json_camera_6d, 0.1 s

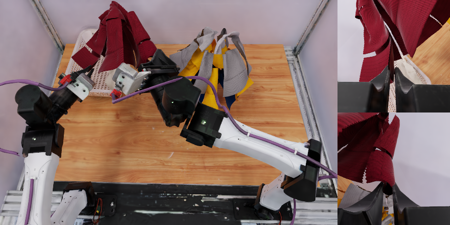R -32 -149 665, -41 -83 38, 44 -54 -72, 13. L -229 -123 745, 56 -76 34, 68 65 33, 6. Camera 962, -2 -50 -87
{"right": {"position": [-0.032, -0.149, 0.665], "rotation": [-0.798, 0.130, -0.589, 0.440, -0.542, -0.716], "gripper": 0.013}, "left": {"position": [-0.229, -0.123, 0.745], "rotation": [0.471, -0.051, -0.880, 0.683, 0.653, 0.327], "gripper": 0.006}}

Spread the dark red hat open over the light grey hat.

{"right": {"position": [-0.032, -0.149, 0.665], "rotation": [-0.798, 0.130, -0.589, 0.440, -0.542, -0.716], "gripper": 0.000}, "left": {"position": [-0.232, -0.129, 0.737], "rotation": [0.496, -0.013, -0.868, 0.676, 0.634, 0.377], "gripper": 0.000}}
